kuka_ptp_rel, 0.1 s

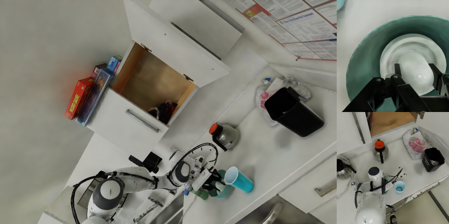R joints 31 27 -15 -120 10 145 -30, 560 154 42, -1 -3 -100, -59 81 -2, 45. Camera 106 -657 632, 65 75 -9, 37 -43 -82

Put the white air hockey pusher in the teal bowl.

PTP_REL {A1 -0.13, A2 -0.07, A3 0.08, A4 -0.03, A5 0.07, A6 -0.11, A7 -0.24}
GRIP(5.5)
